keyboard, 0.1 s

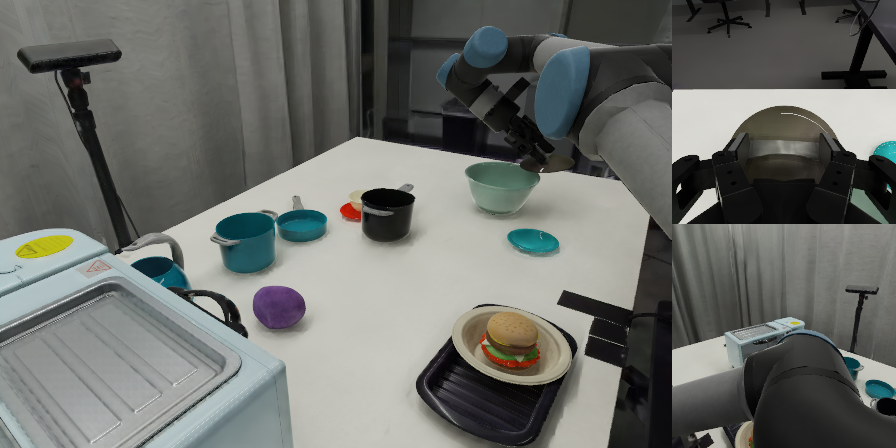R 464 352 1003, 71 58 -40, -52 5 -85, 61. Camera 491, -1 46 89, 100 3 0

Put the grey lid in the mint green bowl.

> a12 f7 i1 q3 j4 x11
